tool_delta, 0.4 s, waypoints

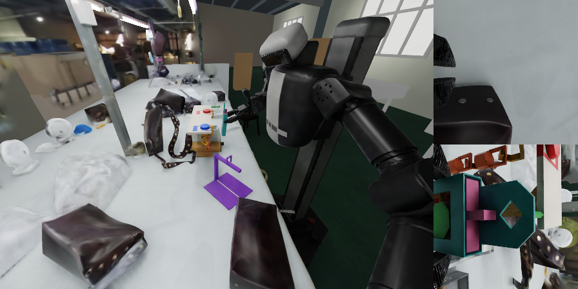R 43 422 1009, -90 43 -3, -3 0 100, 79. L 104 573 106, -36 77 53, 27 -46 85, 12. Camera 662, 0 52 86, 100 1 0

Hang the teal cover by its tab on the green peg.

R508500517500500500459 L500500500500500500499
